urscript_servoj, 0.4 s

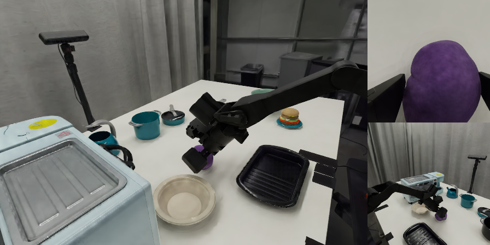R joints 1 141 108 -23 17 4, 596 -35 46, 55 -28 -79, -20 -96 19, 64. Camera 346 425 430, 50 -73 -46, -84 -55 -5
servoj([0.0246, 2.4618, 1.8890, -0.3941, 0.2930, 0.0734])
rq_move(65)

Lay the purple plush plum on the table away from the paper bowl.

servoj([0.0237, 2.4580, 1.8812, -0.3903, 0.2924, 0.0726])
rq_move(0)
